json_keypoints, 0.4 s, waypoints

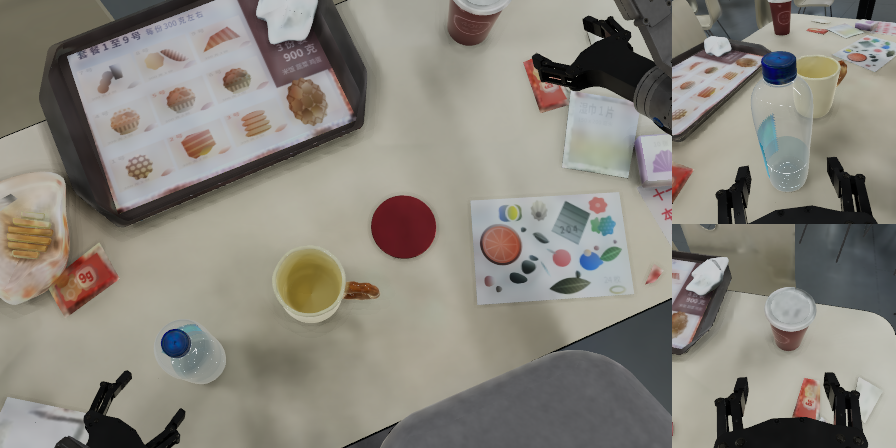R 464 -330 215, 78 21 -58, 27 -96 2, 72. L 256 276 131, 55 -77 -34, -81 -58 0, 71. Camera 131 93 1134, 24 -9 -97, -36 -93 0
{"right": {"points": [370.1, -354.8, 284.7, 451.8, -285.3, 213.7, 476.8, -374.2, 215.7]}, "left": {"points": [190.1, 368.1, 171.9, 218.3, 249.7, 130.9, 292.8, 302.8, 130.9]}}

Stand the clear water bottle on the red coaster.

{"left": {"points": [230.1, 313.3, 147.8, 257.7, 194.7, 106.6, 333.0, 248.2, 106.7]}}
